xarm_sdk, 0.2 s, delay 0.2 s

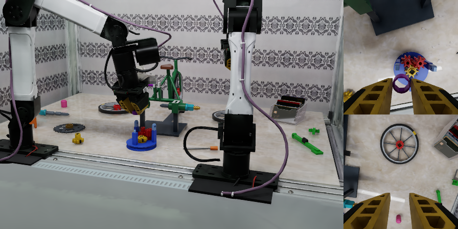R 410 -235 211, 29 2 -96, 26 -96 6, 24. L 158 20 106, 32 -7 -95, -23 -97 -1, 21. Camera -865 -412 398, 92 29 -27, 30 -95 1
right.set_servo_cartesian([410.0, -234.7, 211.0, 176.6, -16.7, 15.9])
right.set_gripper_position(218)
left.set_servo_cartesian([157.6, 20.0, 106.0, -179.4, -18.9, -13.5])
left.set_gripper_position(195)

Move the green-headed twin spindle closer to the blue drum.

right.set_servo_cartesian([437.9, -349.4, 157.4, 178.7, -12.8, 6.7])
right.set_gripper_position(219)
left.set_servo_cartesian([144.2, -1.6, 61.9, -180.3, -20.5, -14.4])
left.set_gripper_position(0)
